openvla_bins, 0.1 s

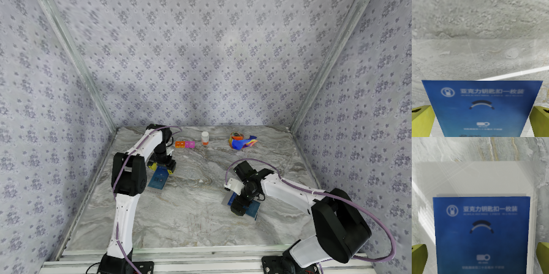R 157 289 792, -17 60 78, 52 -62 58, 90. L -221 171 890, -6 82 58, 97 18 -14, 75. Camera 811, 1 -68 -73

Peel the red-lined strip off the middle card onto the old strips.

128 122 121 128 128 128 248 139 130 126 129 108 106 175
